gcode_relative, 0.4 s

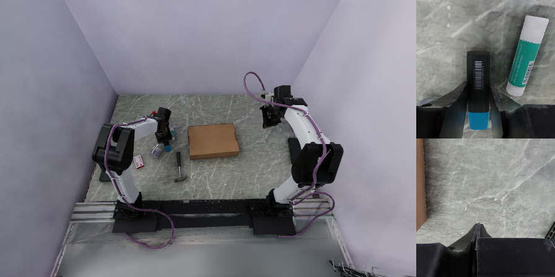R 371 -301 161, 45 11 -89, 22 -98 -1, 0. L 370 220 17, 37 12 -92, 32 -95 1, 26. Camera -124 5 855, 52 -3 -86, -2 -100 2

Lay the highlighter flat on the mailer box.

T2 G91 G1 X-2.7 Y0.2 Z35.1 A0.0 B0.2 C0.0 S20.5
